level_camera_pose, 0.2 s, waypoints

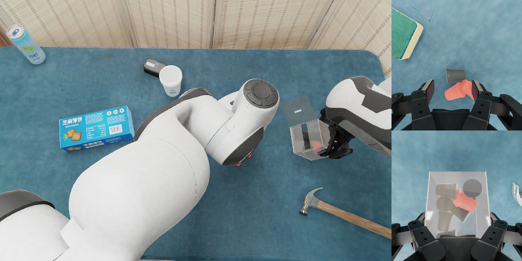R 352 768 287, -26 97 0, 2 1 -100, 76. L 116 803 277, -2 100 2, 88 1 47, 56. Camera 865, 0 93 38, 100 0 0
R588692322474597500502501400076 L529701319498600502588501547056

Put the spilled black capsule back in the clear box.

R588692322474597500502500400035 L529701320500600500580500560056
